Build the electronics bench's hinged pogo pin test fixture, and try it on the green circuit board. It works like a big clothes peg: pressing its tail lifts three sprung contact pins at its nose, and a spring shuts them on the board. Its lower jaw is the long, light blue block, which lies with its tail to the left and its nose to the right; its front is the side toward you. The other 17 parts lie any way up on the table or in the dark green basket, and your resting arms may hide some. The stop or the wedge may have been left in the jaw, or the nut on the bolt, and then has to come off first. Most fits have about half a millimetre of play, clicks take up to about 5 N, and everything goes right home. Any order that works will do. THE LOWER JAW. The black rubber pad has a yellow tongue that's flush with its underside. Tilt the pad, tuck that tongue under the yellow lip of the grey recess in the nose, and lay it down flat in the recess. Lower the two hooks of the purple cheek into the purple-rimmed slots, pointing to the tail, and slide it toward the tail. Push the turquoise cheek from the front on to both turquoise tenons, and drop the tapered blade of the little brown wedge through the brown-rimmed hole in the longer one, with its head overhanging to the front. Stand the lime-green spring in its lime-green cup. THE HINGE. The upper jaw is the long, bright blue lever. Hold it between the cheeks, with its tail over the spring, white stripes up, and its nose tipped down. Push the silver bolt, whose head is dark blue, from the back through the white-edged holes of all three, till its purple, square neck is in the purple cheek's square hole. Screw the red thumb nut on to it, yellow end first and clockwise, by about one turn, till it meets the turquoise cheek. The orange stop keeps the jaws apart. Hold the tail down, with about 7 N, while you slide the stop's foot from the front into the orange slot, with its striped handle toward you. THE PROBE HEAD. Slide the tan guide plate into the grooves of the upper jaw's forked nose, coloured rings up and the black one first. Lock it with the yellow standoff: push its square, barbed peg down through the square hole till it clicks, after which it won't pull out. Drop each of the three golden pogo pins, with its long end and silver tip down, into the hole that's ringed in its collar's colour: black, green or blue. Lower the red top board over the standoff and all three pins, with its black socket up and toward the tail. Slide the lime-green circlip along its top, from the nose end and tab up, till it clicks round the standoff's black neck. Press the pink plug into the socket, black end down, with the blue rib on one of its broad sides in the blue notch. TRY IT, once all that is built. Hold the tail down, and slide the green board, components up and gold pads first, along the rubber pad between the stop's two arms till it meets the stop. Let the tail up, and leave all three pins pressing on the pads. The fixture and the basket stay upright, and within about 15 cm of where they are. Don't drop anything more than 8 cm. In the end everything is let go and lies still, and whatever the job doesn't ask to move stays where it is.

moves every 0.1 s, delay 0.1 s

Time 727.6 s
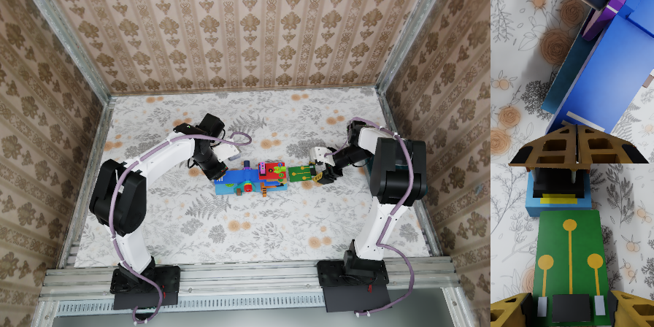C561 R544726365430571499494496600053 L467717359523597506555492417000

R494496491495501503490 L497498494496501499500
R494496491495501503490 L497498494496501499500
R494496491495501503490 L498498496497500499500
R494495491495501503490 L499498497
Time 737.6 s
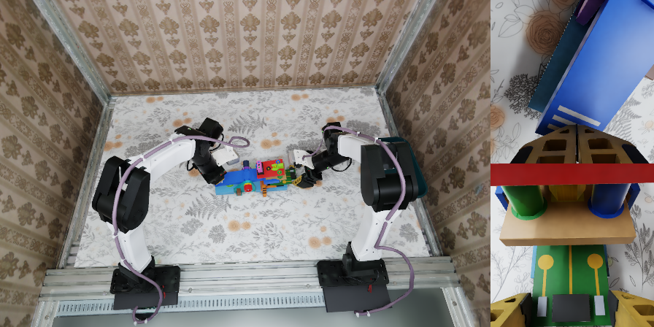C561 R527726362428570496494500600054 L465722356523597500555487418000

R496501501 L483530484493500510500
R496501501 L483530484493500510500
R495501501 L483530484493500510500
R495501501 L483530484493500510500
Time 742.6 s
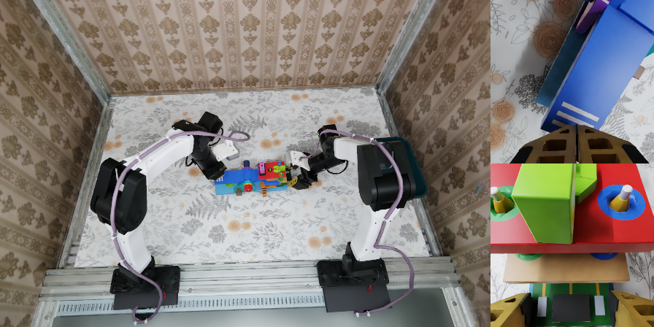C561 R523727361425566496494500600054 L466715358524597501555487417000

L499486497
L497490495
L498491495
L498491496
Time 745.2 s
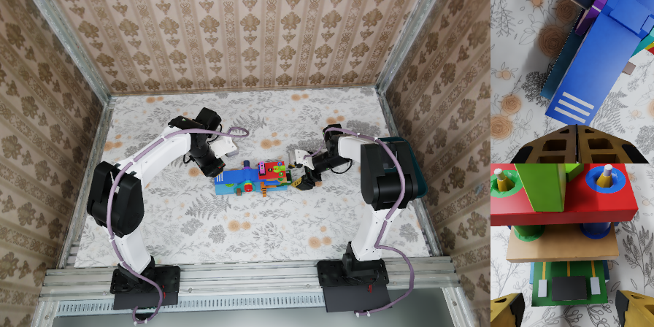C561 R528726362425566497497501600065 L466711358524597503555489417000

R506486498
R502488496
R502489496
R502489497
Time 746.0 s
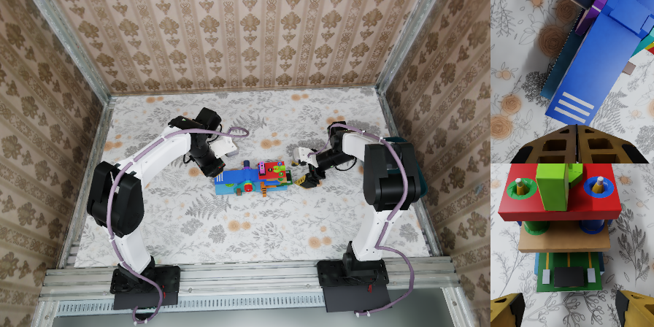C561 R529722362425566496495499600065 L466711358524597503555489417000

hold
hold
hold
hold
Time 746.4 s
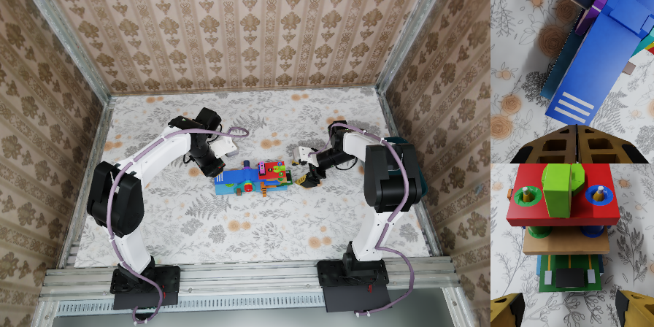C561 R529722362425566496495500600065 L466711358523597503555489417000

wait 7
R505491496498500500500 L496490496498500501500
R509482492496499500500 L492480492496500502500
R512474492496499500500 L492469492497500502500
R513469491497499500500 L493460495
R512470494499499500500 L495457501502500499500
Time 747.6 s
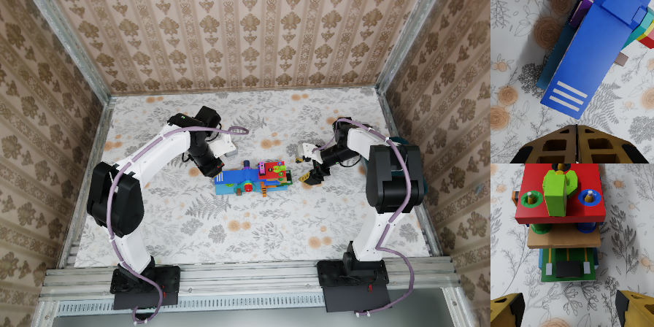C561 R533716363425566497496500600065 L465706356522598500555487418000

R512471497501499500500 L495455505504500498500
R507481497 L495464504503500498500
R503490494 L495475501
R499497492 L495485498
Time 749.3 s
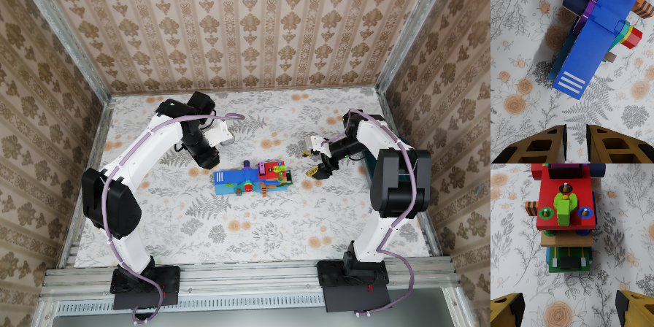C561 R536708362425566497495499600065 L463695357523597503555489417039

L501501500500499500531
L501501500500500500523
L501501500500500500509
hold
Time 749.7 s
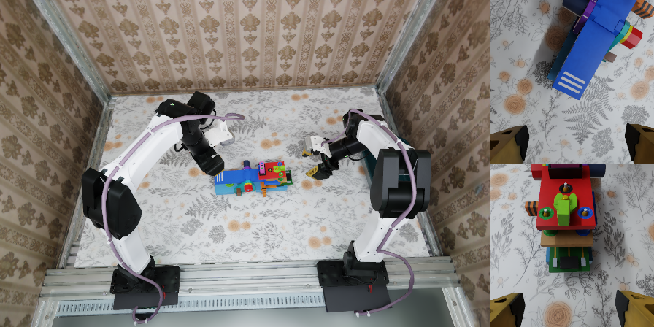C561 R536708362425566497495499600065 L463695357523597503555489417070

hold
hold
hold
hold
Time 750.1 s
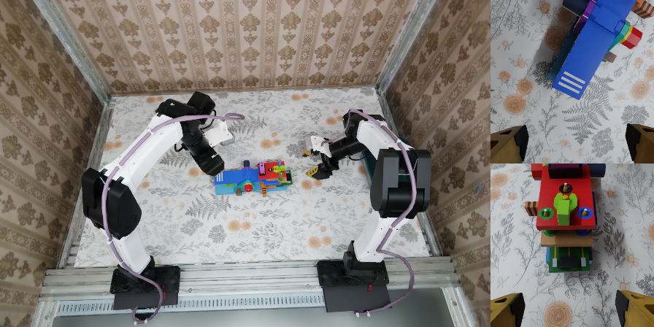C561 R536708362425566497495499600065 L463695357523597503555489417070

hold
hold
hold
hold
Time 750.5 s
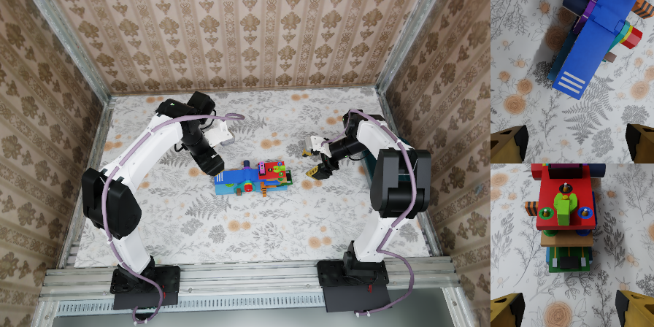C561 R536708362425566497495499600065 L463695357523597503555489417070

hold
hold
hold
hold
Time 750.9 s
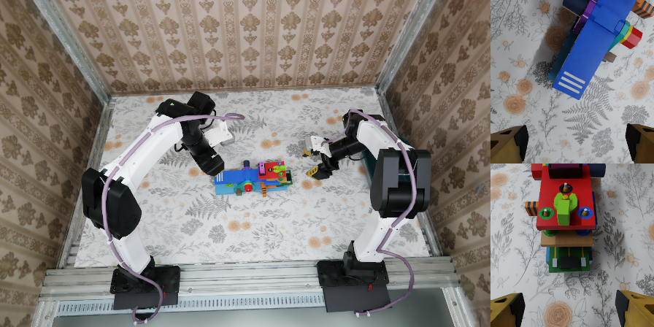C561 R536708362425566497495499600065 L463695357523597503555489417070

done
